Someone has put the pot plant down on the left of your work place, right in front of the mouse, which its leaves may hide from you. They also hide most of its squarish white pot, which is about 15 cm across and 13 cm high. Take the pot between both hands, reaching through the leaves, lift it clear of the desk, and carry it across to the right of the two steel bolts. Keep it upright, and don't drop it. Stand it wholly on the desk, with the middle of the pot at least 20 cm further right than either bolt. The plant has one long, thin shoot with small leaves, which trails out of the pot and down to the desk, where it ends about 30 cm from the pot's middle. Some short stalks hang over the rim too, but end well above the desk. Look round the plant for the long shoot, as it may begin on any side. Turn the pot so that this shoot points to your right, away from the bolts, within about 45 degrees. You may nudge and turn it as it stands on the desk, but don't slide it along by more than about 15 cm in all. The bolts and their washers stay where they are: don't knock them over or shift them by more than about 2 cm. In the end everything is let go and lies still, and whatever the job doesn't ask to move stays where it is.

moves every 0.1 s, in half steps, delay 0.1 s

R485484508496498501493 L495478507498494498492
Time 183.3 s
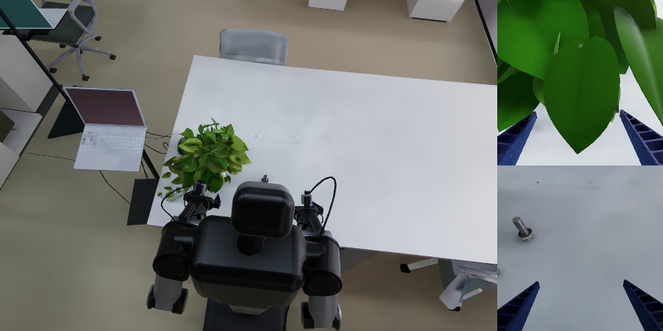C562 R564827378494557582600502506104e565785259 L455828389519557580597501476103e434786270

R472468517490498500493 L492456515498488498492
R443446538490496502486e514532577 L481428546499480496481
R424444547488494502489e517534605 L472424563497474494484e489534593
R414450554490492500486 L463430583497472494477e471530620
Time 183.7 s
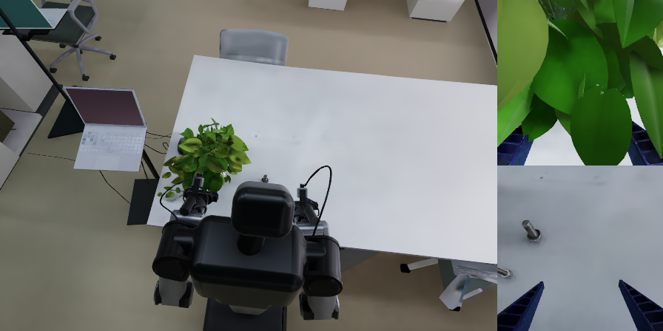C562 R554821383493566575600503507088e564789271 L451818396509561579600497491082e437789280

R410458555490494502491 L460448592497474496485
R407470553488494502489e486512624 L453470597495472495480
R407476553490496502492e493500623 L455486596495472493487e483498622
R417482550491494497490 L458502590495472495493e473488606
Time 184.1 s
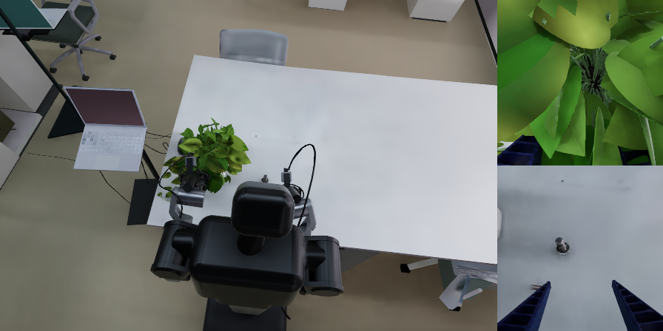C562 R536814394490571570599505510073e561792294 L442811414496563577599492512056e435793303

R422488543490494500494 L458512582494476499500
R443492534492498501494e494484574 L475520557493480497500
R457496525e514484561 L478516538495482497500
R482500513 L493512517497492496500
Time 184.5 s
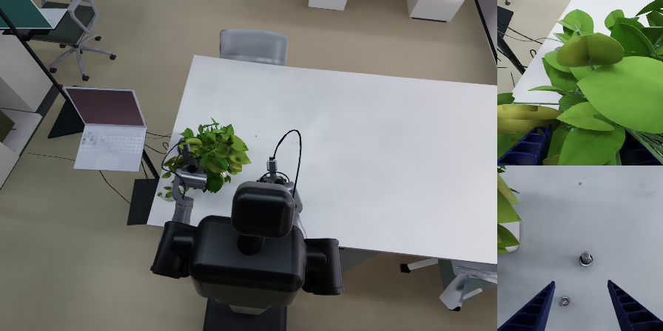C562 R524812401488574566599506511064e558791309 L435814427485566573596492527056e433791317

R492502503 L497504507
R502504500
hold
hold
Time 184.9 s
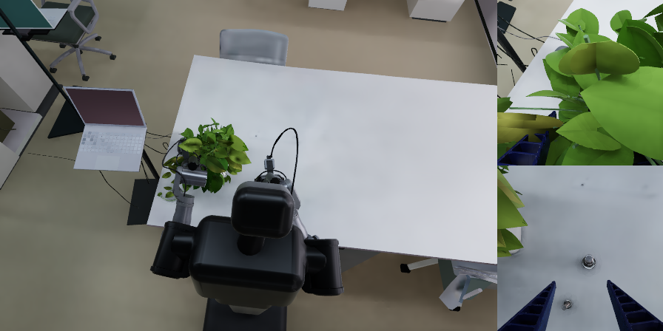C562 R523812401488574566599505512064e558789313 L435814427485567573596491528056e434791318

hold
R492496503496498499500 L502518500
R485490508494498499500 L504536499
R471486519494498501500e505478554 L503546495e476498488
R463490522492498501500e508472562 L502544498e466494491
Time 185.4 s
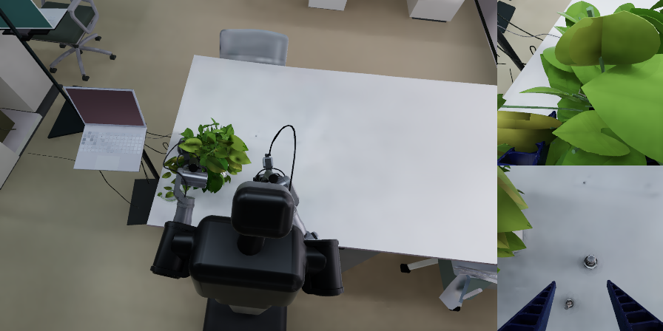C562 R519811403487577562599507512064e557787317 L436819428485566573595490528056e434791317

R462492526494496499495 L498536498
R459496525496498499495 L502528498
R457498523496498501500e493472546 L500514498498498502460
R457500523494498501500e500468551 L500508498500498500460e474492504
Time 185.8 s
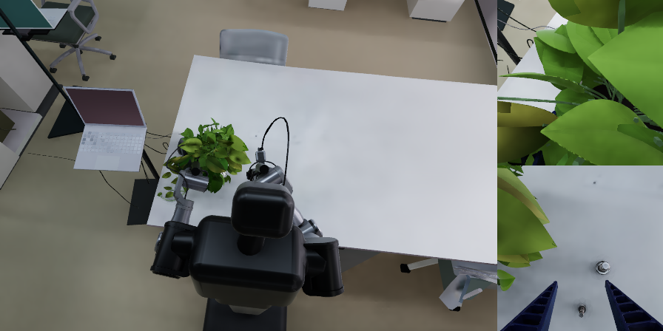C562 R510810408486580558599507514060e555782328 L436825427485567573595491528032e429790316

R464500526 L504504499500500500460e468490505
R459502525496498499500 L496502501499502504477
R457504523494498499500e486466541 L494502499498500502486
R457504525e493460544 L493504497498500502486
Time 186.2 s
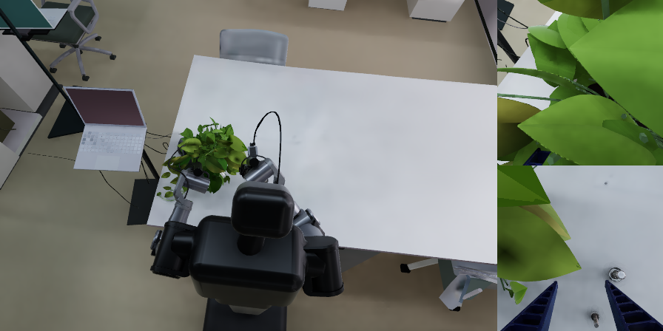C562 R502811412485582555599508514060e553776335 L436825428485566573596491528014e427789316

R462504526498498498500 L504502489498502502486
R476504514e494476523 L504502489e491498495
R474504514496498501500 L514502486500504500490
R486502512e502476522 L515502490e499500492
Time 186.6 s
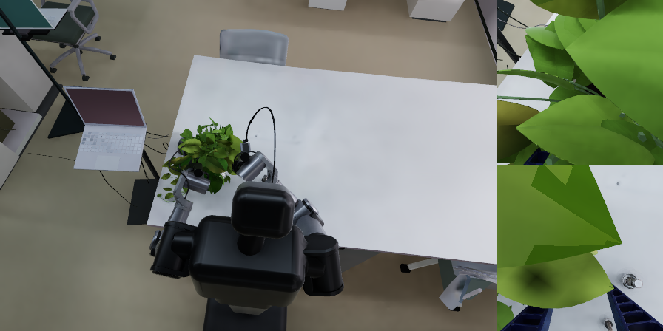C562 R496812416485583553599508515060e551769342 L437825426485566573596492527014e426789315

R474504512496498501500 L531502481500506500490
R486504512e499474520 L528502483e505504491
R490500504e509480517 L523502490e503502495
R486502512 L530502483498506498490
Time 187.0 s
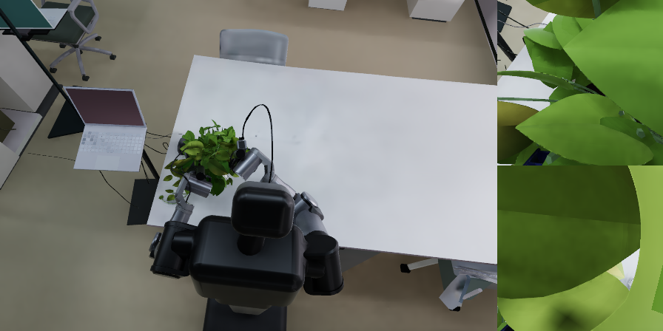C562 R493812418485584552599508515060e550764346 L440825424486566574597492525014e426790313

R484504511e495476517 L530502483498506498490e504504489
R477504510496498501500e489468520 L543502477499508496490
R479506518496498499500 L550502470500510498490
R474506514496498499500 L552504469500512498490
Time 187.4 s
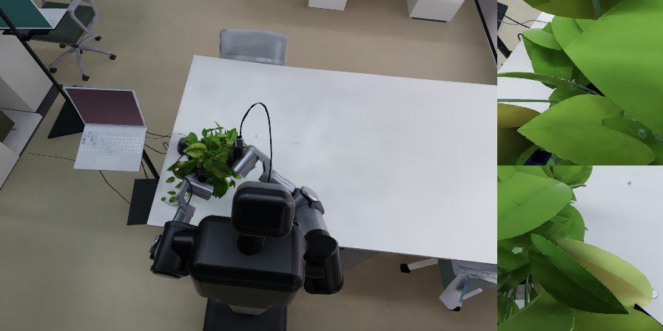C562 R489813421485585550598509516060e549760349 L445825420489566574597492521014e427790311

R485504506e492472515 L532504483500508498490e504502487
R489502506e501470516 L526504484498506498490
R497502509 L522504486
L517504491
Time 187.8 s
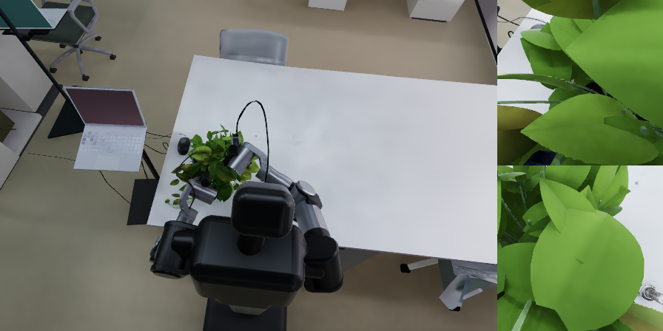C562 R486814422485586549598508516060e547756351 L449825417492566574598492517014e428791309

L512504496
L510504496
L510504496
L510504496
L510504496
L510504496
L508504497
L508504497
L508504497
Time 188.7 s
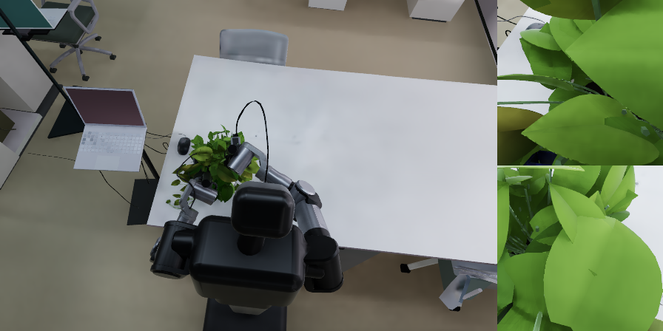C562 R486814422485586549598508516060e546755351 L450825417493566574598492517014e428791309

L508504497
L508504497
L508504497
L508504497
L506504497
L506504497
L506504497
L506504497
R495500519498488500500 L506504497
R490500536498476500500 L506504497
R499516529500488500500 L506504497
R504536510 L506504497e483494505
R502546498e502500502 L506504497e481492507
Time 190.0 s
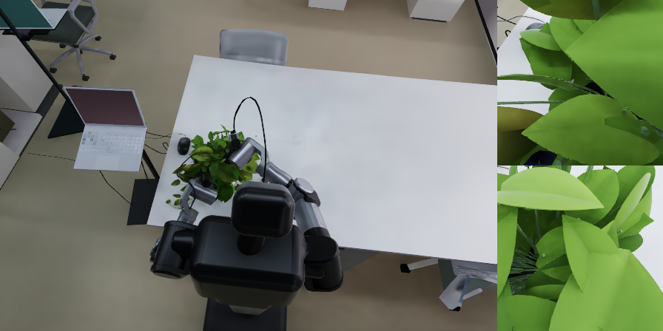C562 R484817427479586547596509527060e545752352 L450825417493566575598492517014e427791309

R504546499e502496502 L506504497
R509532505 L506504497
R506524501 L506504497
R500514498498500500460 L506504497
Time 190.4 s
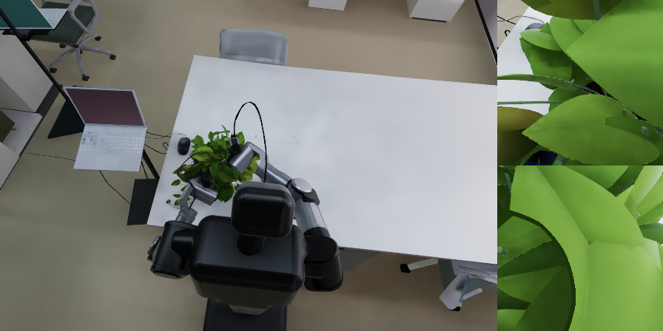C562 R485824427479586547596509526060e544753352 L450825417493566574598492517014e426790310

R504510497500500500460 L506504497
R502504498500502500460 L506504497
R500502498500500500475e505490505 L504504497
R502502500500500500489e505490505 L504504497
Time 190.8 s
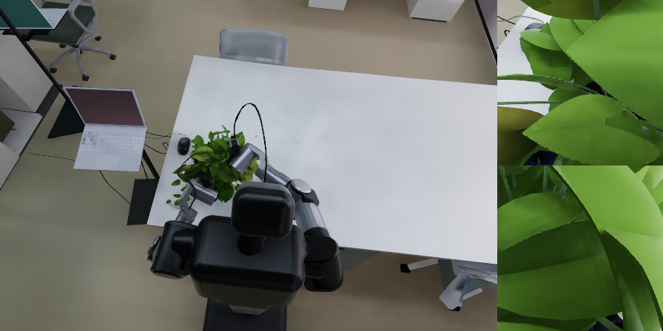C562 R484825426479586546596509526007e544753352 L450825417493566574598492517014e426790310

R506502501500500500494 L502504498
R504494501500500500494 L502496498
R504486501500502500494 L502488498
R502466502 L500468500
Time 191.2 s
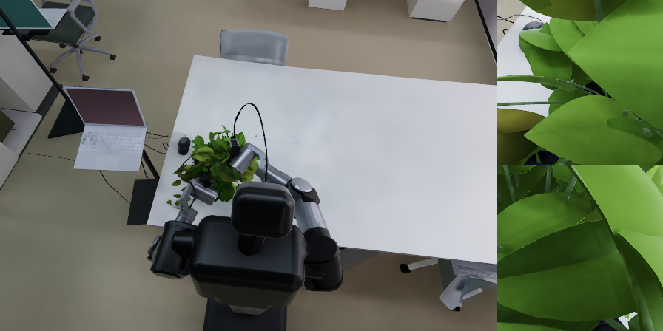C562 R486825426480587546596508526007e545752352 L451825416494568573598491517008e425790311

R497448505 L499450504502500502492
R492432511e515460518 L493434509506500501492e486490525
R491432509e513456520 L495432509506500501492e486490527
R494442511 L495442509
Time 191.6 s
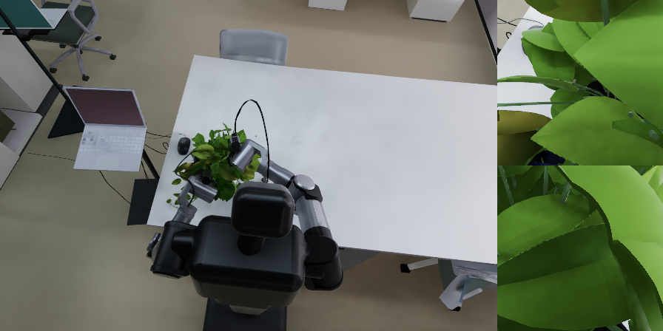C562 R486816425480587545596509525007e547748354 L451816416494568573598492516008e424789313

R495452509 L497452509
R495470507 L497470507
R495480507 L497480507
R495488507 L497486507
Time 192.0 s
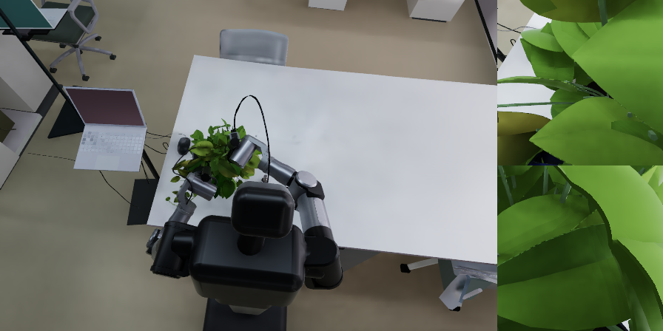C562 R486811426480587546596508525007e548745356 L451812416494568573598491516008e424788316

R495488507 L497488507
R495488507 L497488507
R495488507 L497488507
R497492505 L497490505
R498496502 L498494502
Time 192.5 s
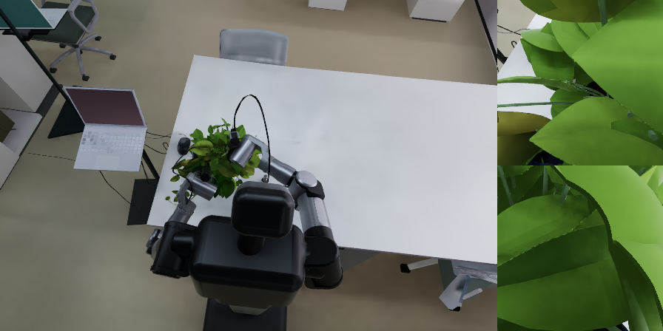C562 R485810426480586546596509525007e549744356 L451810416493567574598492516008e424788316

hold
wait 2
R513484494500504500494 L512482500500504500492
R526470486500510500494 L524466498500510500492
R546462472500516500494 L542458495500518500492
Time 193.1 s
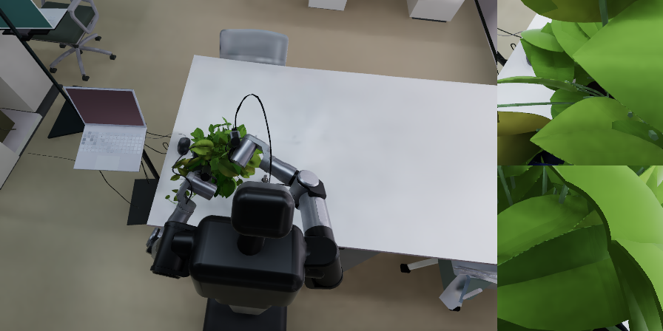C562 R488807425481586547597509522007e553744356 L453807416496567574599492513008e424788318

R559462464500522500494 L556458493500522500492
R576474455500528498494 L574472492500528500492
R587490448500532498494 L584486491500534500492
R590500443500532500494 L589498490500536500492
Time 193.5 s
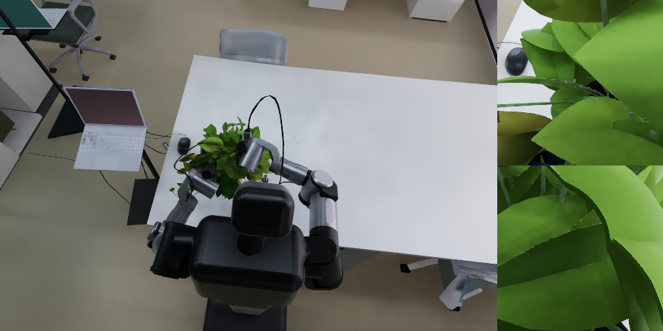C562 R503801416492586550600509501007e565744355 L467801415511567573599492493008e424786323

R588500445500532500494 L589500490500536500492
R586502444500532498494 L591502489500536500492
R584502444500532498494 L591502489500534500492
R584502446500534498494e558494483 L595502489500534500492
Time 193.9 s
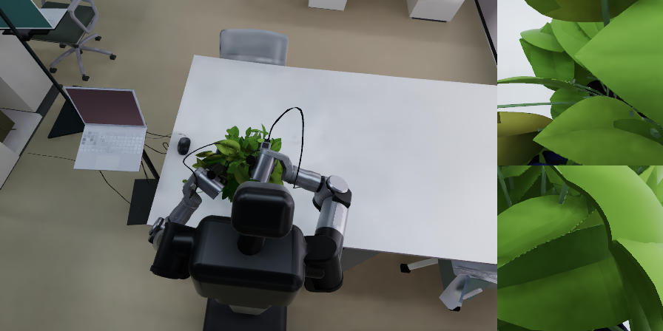C562 R521801405504586550597509477007e578746352 L486801412529567569594492468008e426785327

R584502446500534500494e556484483 L598502490498536500492
R584500446500532498494 L599502488498536498492
R582500444500532498494 L599502488500534498492
R580502445500534498494 L601502486500534500492
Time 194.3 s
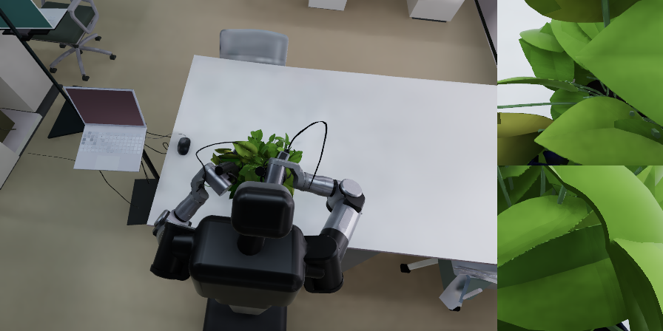C562 R538801394516586548588510453007e589745348 L506801410546566559583491445009e431783334

R578502445500534498494e545478481 L601502486498534500492
R577502447498534498494e545470481 L603502485498536500492
R579500449500534498494 L605502485500536500492
R577500449500534498494 L607502483500534500492
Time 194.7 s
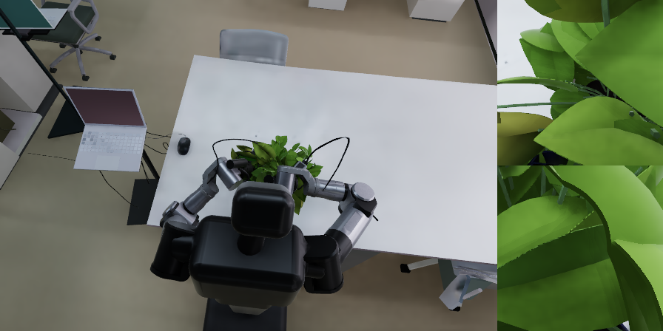C562 R553801384528586542573510432007e598741343 L527801407559566546566492425008e439780342

R577500447498534498494e543462475 L606502479498534500492
R575502451499534496494 L606504481498536500492e544458550
R576506453499534496494 L608506480498536500492e546452549
R572520454498534498494 L606522477498534500492
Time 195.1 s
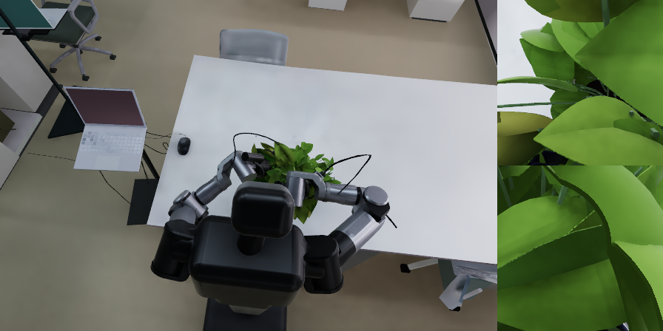C562 R568802374537586534553510416007e606736337 L548801404569567529545492411008e450774349

R570532454498532498494e535482464 L605534475498532500492
R559554462498528498494e526490472 L586558478498526500492
R550568470497522496494 L572572482498522500492e553470512
R529574481498514498494 L539578488496512501492e530478509
